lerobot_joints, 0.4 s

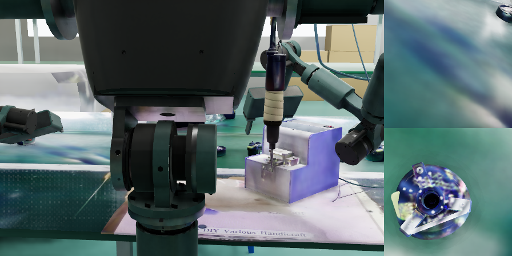R joints 154 -91 46 90 14 -89 -154, 518 -201 88, 52 19 -84, 36 -93 1, 86. L joints -74 -98 105 -138 23 32 -24, 404 417 89, 94 0 -35, 10 -96 27, 86. Camera -778 -96 366, 97 8 -21, 8 -100 0
{"right_j1.pos": 153.8, "right_j2.pos": -90.6, "right_j3.pos": 46.5, "right_j4.pos": 89.7, "right_j5.pos": 13.8, "right_j6.pos": -89.4, "right_j7.pos": -154.1, "right_grip.pos": 100, "left_j1.pos": -74.1, "left_j2.pos": -97.8, "left_j3.pos": 104.9, "left_j4.pos": -138.1, "left_j5.pos": 23.0, "left_j6.pos": 31.6, "left_j7.pos": -24.2, "left_grip.pos": 100}

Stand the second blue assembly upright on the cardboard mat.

{"right_j1.pos": 153.8, "right_j2.pos": -89.3, "right_j3.pos": 45.5, "right_j4.pos": 89.3, "right_j5.pos": 15.1, "right_j6.pos": -87.5, "right_j7.pos": -153.5, "right_grip.pos": 100, "left_j1.pos": -74.1, "left_j2.pos": -97.8, "left_j3.pos": 104.9, "left_j4.pos": -138.1, "left_j5.pos": 23.0, "left_j6.pos": 31.6, "left_j7.pos": -24.2, "left_grip.pos": 100}
